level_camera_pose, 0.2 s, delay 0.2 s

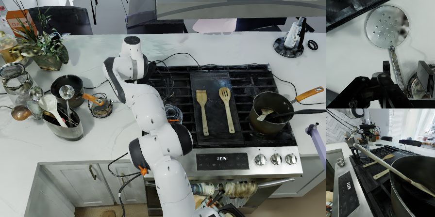R -178 1081 897, -14 99 4, -39 -2 -92, 36. Camera 1206, 0 81 59, 100 0 0
R456770474486599504461498408036

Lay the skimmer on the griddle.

R446780478481598503477499403033
